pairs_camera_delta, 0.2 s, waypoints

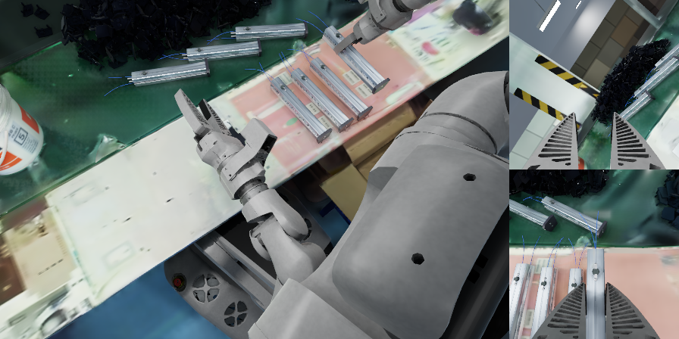R 256 -356 925, -27 6 96, 80 -54 26, 33. L -132 -145 685, -53 -75 40, 51 9 85, 63. Base. Camera 834, 0 -36 -93

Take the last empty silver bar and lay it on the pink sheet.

R: position x=+10 y=+13 z=+16 rotation rx=-0.8 ry=+1.3 rz=-1.5 grip=-33 | L: position x=+0 y=+0 z=+0 rotation rx=-0.3 ry=+0.4 rz=+0.0 grip=+2 | base forward=+0 left=+0 turn_left=+0.0
